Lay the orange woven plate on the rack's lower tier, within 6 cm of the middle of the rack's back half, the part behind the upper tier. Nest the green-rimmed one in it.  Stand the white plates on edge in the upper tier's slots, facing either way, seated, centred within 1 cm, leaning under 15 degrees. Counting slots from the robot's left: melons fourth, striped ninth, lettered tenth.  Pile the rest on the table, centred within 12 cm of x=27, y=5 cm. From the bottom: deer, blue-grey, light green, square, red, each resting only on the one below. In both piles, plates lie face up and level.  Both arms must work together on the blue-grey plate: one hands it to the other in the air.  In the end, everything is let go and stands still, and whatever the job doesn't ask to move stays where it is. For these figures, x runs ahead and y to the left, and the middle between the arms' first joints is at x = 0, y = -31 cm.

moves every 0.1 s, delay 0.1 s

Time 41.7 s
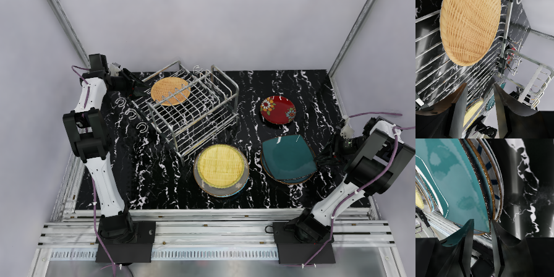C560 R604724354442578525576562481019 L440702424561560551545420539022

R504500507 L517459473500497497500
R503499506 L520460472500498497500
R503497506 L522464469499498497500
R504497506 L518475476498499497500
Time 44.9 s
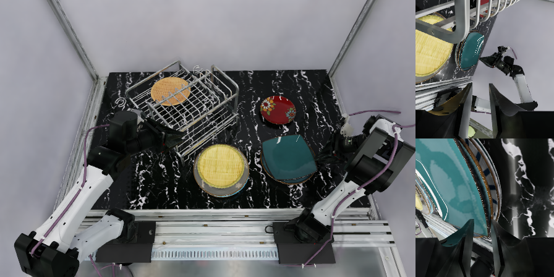C560 R605725356443578525577562482019 L482680350564548560529413539021

L512523486501495497500
L510525488501494497500
L512534483500494497500
L510530486499495498500
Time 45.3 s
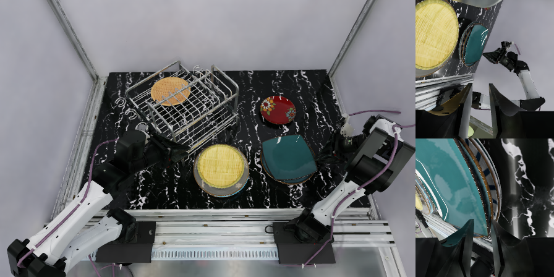C560 R605725356443578525577562482019 L485686343565547561527412539021

L509527489501494497500
L509526491502493496500
L511537486501493496500
L509530489500494497500
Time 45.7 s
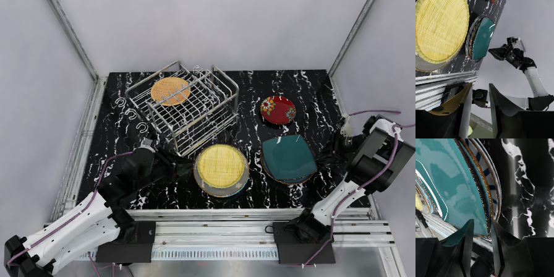C560 R605725356443578525577562482019 L488695336565546561526412539021

L508528494501492496500
L509527498503491495500
L510535495503492495500
L508528497502494496500
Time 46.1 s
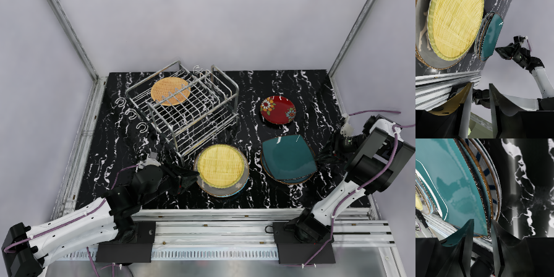C560 R605725356443578525577562482019 L492707329565545561524411540021

L507523504501492497500
L508516507502492496500
L509519505502493497500
L507520502501495498500
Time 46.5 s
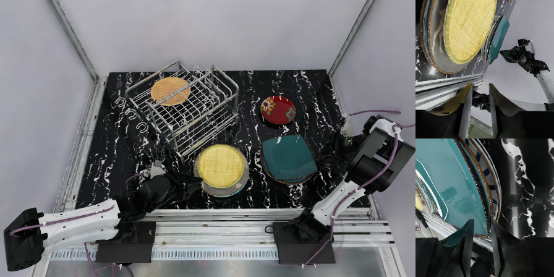C560 R605725356443578525577562482019 L494713329563545563522411541021

L505514505501495499500
L505508508501495498500
L504507507501496499500
L503509506500496501500
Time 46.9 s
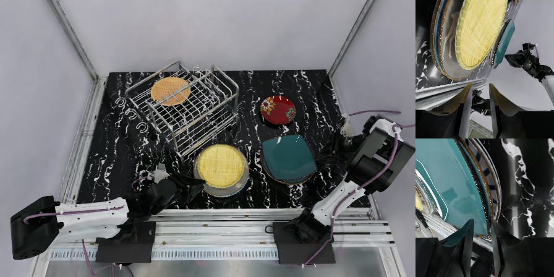C560 R605725356443578525577562482019 L496718330561547564523412542021

L502506505501497500500
L502506506501497501500
L504505506500497502500
L504506507500497503500
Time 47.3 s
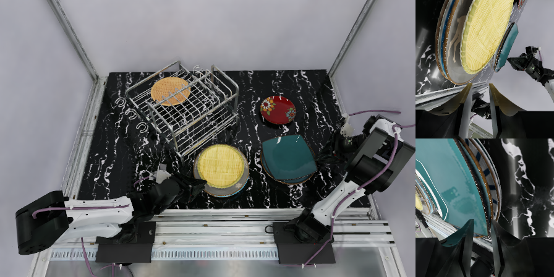C560 R605725356443578525577562482019 L497721330559549565524413543021

L504502506500497502500
L504497505501497500500
L503495505502497498500
L502495504502498498500
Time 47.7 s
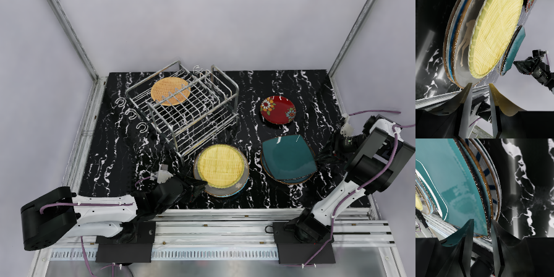C560 R605725356443578525577562482019 L497723331557552564527415545021

L502496504502498499500
L502496503
L502496503
L502496503
L502496504
L502496503
L502496503
L503496503
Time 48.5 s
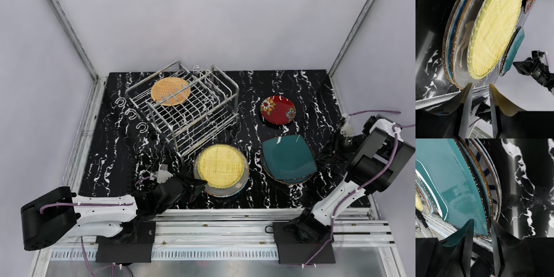C560 R605725356443578525577562482019 L497723331556551565527415544021

L502496503
L502496503
L503496503
L503496503
L503496503
L502496503
L502497503
L502497503
L502498502
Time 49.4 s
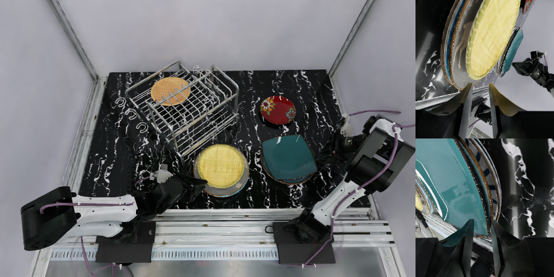C560 R605725356443578525577562482019 L497723331556551565526414544021

L502498502
L502498502
L502498502
L502498502
R498503499499499502500 L503501503500499500500
R496506499497499503500 L505504504499498502500
R494509499496498504500 L507507505498498503500
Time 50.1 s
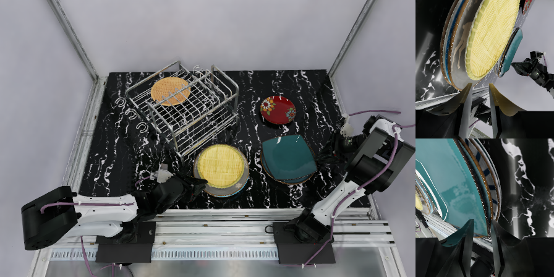C560 R605725356443578525576562482019 L497723332556551565526414544021

R493510499496498504500 L507509506498498504500
R491510500496497504500 L506510506498498505500
R491509501496497503500 L505509507498498504500
R489509501496496503500 L506508508499498504500
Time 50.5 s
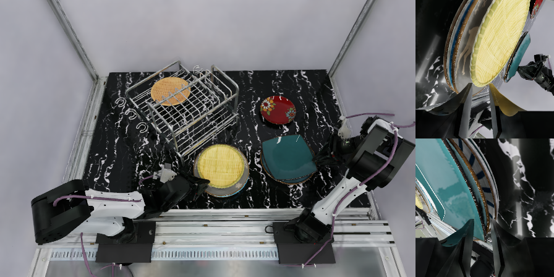C560 R604728356440577521574564480019 L499726333552556565531417547021

R486511501496495503500 L505510508498498504500
R488509500497495503500 L502508507499498503500
R487509500497495503500 L502505508499498502500
R487509499497495503500 L502504508499497502500
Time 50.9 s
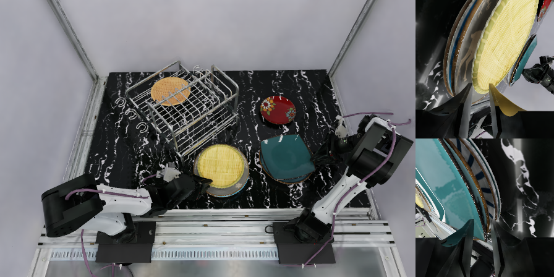C560 R603729357438576518574565480019 L501729335549559564534419548021

R486509499498495502500 L503505509499497502500
R488508499498496502500 L503505509499497502500
R489507498499496502500 L502506510499497502500
R490506498499497502500 L501505509499497502500
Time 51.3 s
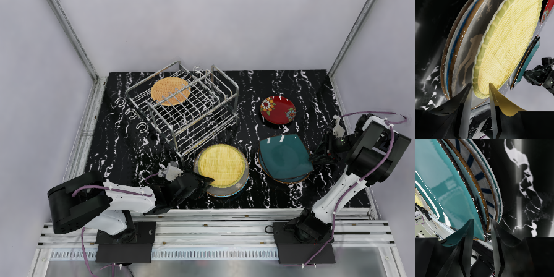C560 R602730357437576516574565481019 L503731336547561564535421550021

R491506497499497502500 L500504507
R491506497499497502500 L499502505
R491506498499497502500 L498501504
R491506497499497502500 L498501504
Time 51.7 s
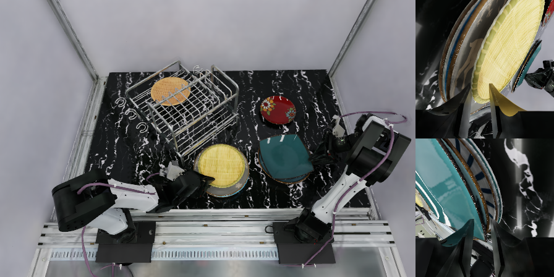C560 R602730357437576516574565481019 L503731337546562564536421550021

R491506497499497502500 L498501504
R491506497499497502500 L498501504
R491506497499497502500 L498500503
R491506498499497502500 L499500502
R491506497499497502500
R491506497499498502500
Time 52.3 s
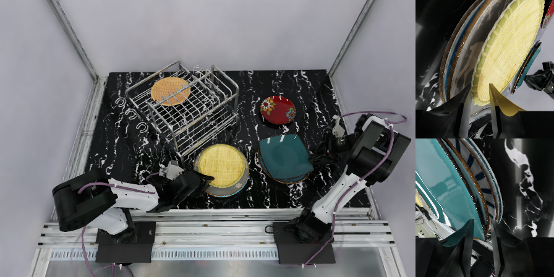C560 R602730357437576516574565481019 L503731338546562564535421551021

R491506497499498502500
R492506497499498502500
R493505498 L499500501500500500480
R494503499500498501500 L499500501500500500480
R494501500 L500500500500500500487
R495500501501498500500 L497504498500500502492
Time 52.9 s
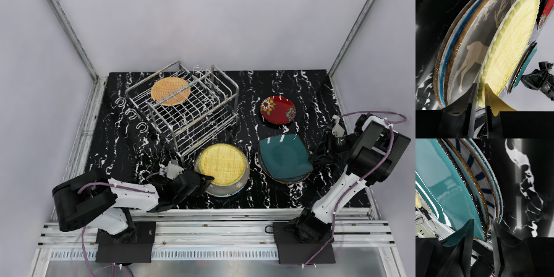C560 R602730357437576516574565481019 L504730339546560565533420550009

R494499501502497500500 L496500497503500500492
R492499502502497500500 L496495498508499497493
R491500502501496500500 L496491497511498495493
R491500502501496500500 L493492496513498495494
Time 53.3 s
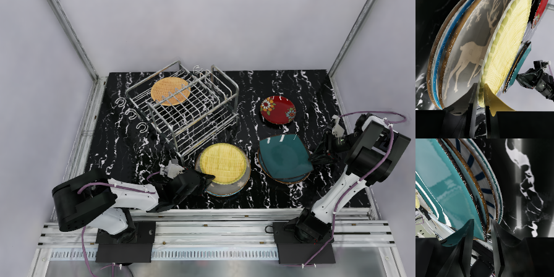C560 R601730357437576515574564482019 L504728339548556567530417548007

R491501502501497501500 L492492497512497496495
R492501501 L493491498511498496495
R493501500 L496487499512498495496
R493501500 L498485499512499493496
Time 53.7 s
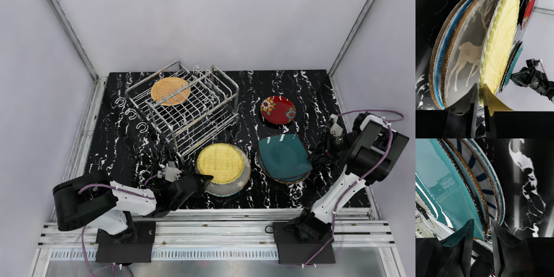C560 R601730358438577515575564483019 L503727339547548574525412541006

R493501500 L499484498513499493496
R493501500 L500486498511500494496
R493501500 L500487498509500495496
R493501500 L500489498507501496496
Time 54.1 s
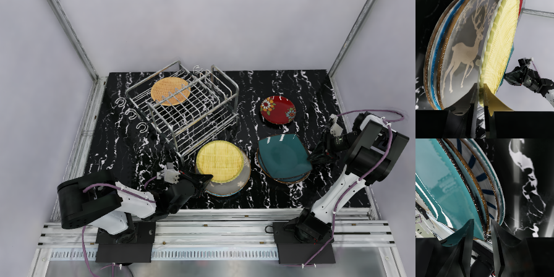C560 R601730358438577514575564483019 L503725340548541578521409535006

R493501500 L499491497505501497496
R493501500 L498495495504502498496
R493501500 L498497495503502499496
R493501500 L498497494503502499496
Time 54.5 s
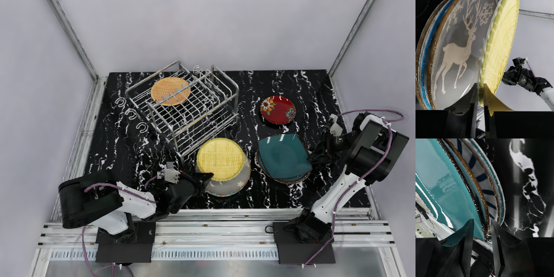C560 R601730358438577514575564483019 L503723340548539579519408533006

R493501500 L498497494503502499496
R494500500 L498497495503502499496
R494501500 L498497495503502499496
R494501500 L498497494503502499496
R494500500 L498498494503502499496
R494501500 L498498494503502499496
R494501500 L498498494503502499496
R494500500 L498498494503502500496
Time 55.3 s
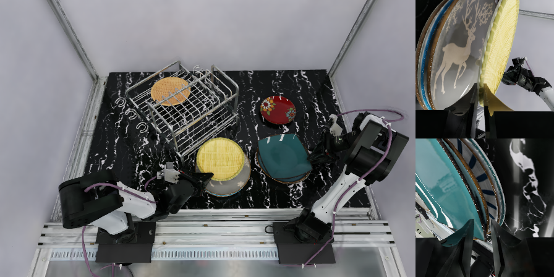C560 R600730358438577514575564483019 L503723340548538579519408533006

R494501500 L498498494503502500496
R494501500 L499498496502502500496
R494500500 L499496497
R494501500 L499496497
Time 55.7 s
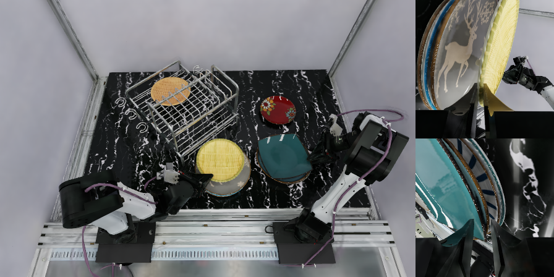C560 R600730358438577514575564483019 L503724339548538579520408533006

R494501500 L499496497
R494501500 L499496498
R494501500 L499496497
R494500500 L500496498
R494500500 L500495498
R494501500 L500495498
R494500500 L500495498
R498498499502500501500 L502481498503502498496
R502495499503501500500 L504468498503502497496
R505492498504503499500 L505455498504503497496
